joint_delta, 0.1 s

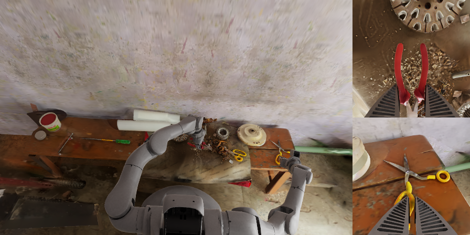R joints -51 -47 24 -72 25 -52 24, 503 -695 27, 60 -15 -78, -26 -96 -1, 11. L joints -38 -9 125 -45 135 -19 51, 570 -127 63, 7 -21 -98, 92 -37 14, 54. Camera -117 15 1377, 57 3 -82, 4 -100 0

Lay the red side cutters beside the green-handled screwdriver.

R516502488525492522498489 L482485492522493494543460
